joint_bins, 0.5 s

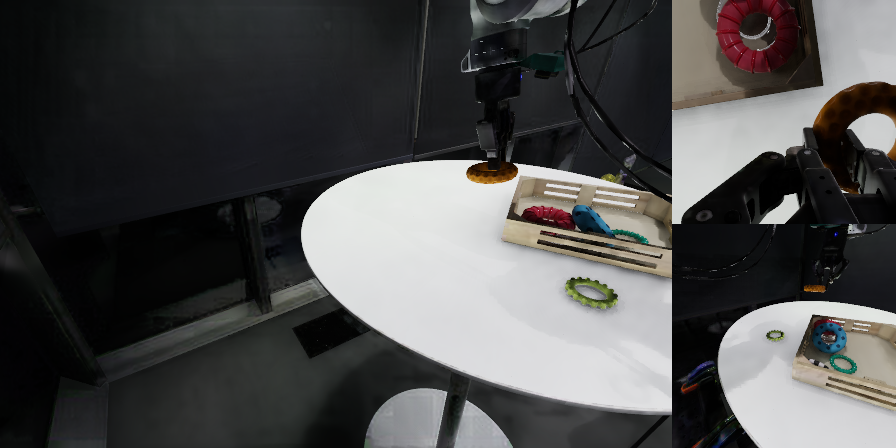R joints 3 32 -4 -81 -1 100 -17, 657 -13 158, -19 -4 -98, -30 95 2, 25. Camera 284 561 360, 77 -43 -47, -51 -86 -4

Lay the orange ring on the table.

130 129 131 99 141 179 145 0
